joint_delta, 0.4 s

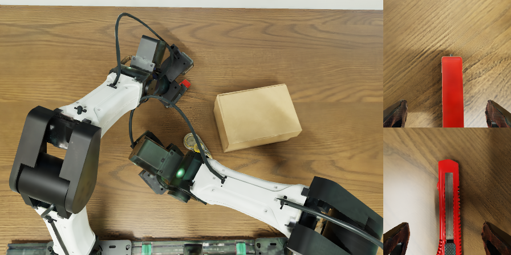R joints 60 103 61 -25 5 14, 211 86 60, 28 29 -91, 71 -70 -1, 61. L joints -20 116 75 -19 14 22, 440 50 64, 39 -39 -84, -71 -70 -1, 65. Camera 67 30 786, 33 -4 -94, -1 -100 3

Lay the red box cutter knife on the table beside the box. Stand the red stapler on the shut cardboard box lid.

R499566460576500493501 L492558472566486483501
